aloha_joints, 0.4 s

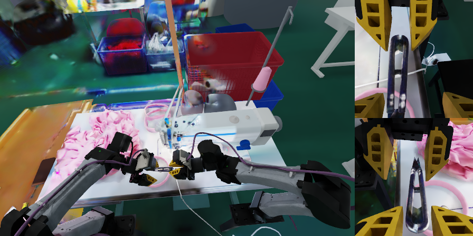R joints 52 74 33 18 -31 -12, 161 32 263, 8 94 -34, 100 -9 -1, 23. L joints -23 68 46 -49 53 62, 154 100 256, -14 -81 -57, -99 12 8, 51. Camera -91 11 907, 62 -3 -78, -8 -100 -3
[-0.407, 1.181, 0.798, -0.864, 0.928, 1.079, 0.55, 0.903, 1.296, 0.574, 0.306, -0.548, -0.213, 0.24]

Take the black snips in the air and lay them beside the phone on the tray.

[-0.453, 1.154, 0.786, -0.743, 0.868, 0.973, 0.55, 0.903, 1.296, 0.574, 0.306, -0.548, -0.213, 0.00]
